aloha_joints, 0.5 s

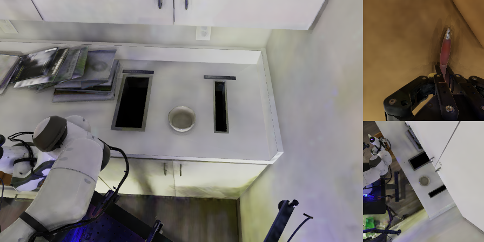R joints 23 99 50 -91 -112 135 53, 130 573 -139, 4 15 -99, -96 28 0, 12. Camera 158 -235 1008, 44 25 -86, 49 -87 0
[0.394, 1.728, 0.867, -1.594, -1.950, 2.350, 0.923, 0.14]

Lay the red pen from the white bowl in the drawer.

[0.390, 1.734, 0.872, -1.590, -1.941, 2.347, 0.903, 0.00]
